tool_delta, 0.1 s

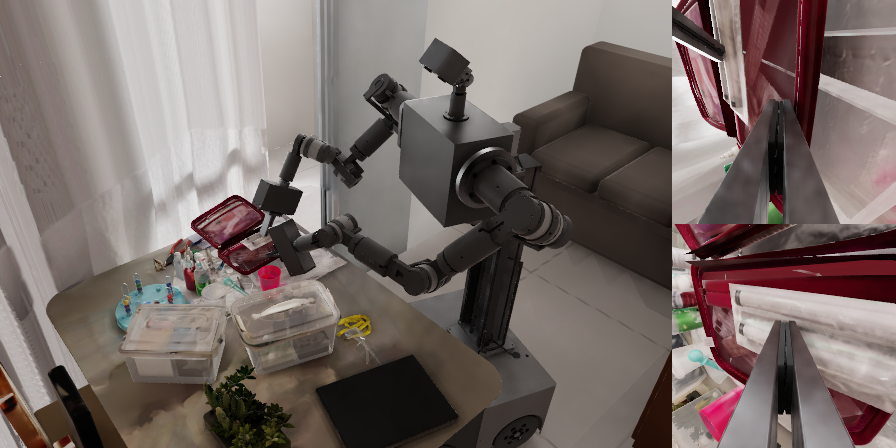R -226 1053 1497, -38 84 -38, 59 54 60, 0. L -195 1068 1402, -57 61 56, 43 80 -42, 0. Camera 1120, 0 56 83, 100 0 0

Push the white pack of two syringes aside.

R478502499499499500500 L500503500497500498500
